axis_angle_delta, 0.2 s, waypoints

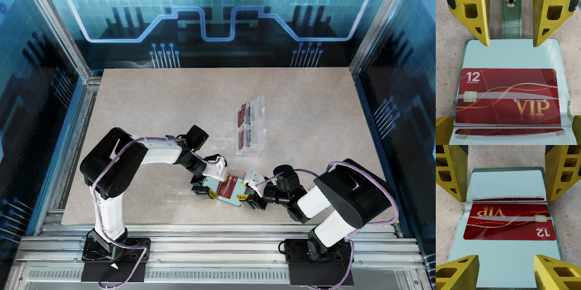R 191 -83 23, 31 81 -50, 94 -35 2, 41. L 220 -5 21, -24 -67 -71, -94 34 0, 93. Camera -169 -12 933, 51 1 -86, 1 -100 -1

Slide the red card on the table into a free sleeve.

right position: -0.2 -0.1 -0.3; rotation: -0.69 0.72 -0.09 1.5; gripper: 4.2
left position: 0.0 0.0 0.0; rotation: 0.91 0.07 0.41 0.2; gripper: 8.8
